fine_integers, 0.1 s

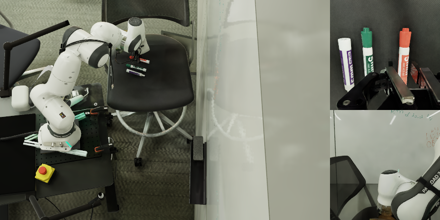R 430 431 -5, 0 0 -100, 42 91 0, 31. Camera 395 -891 1982, 6 44 -90, 99 -14 0
43032,43117,-466,6790,30628,-7,3110

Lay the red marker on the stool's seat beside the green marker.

42740,43031,-280,6756,30699,-70,3052
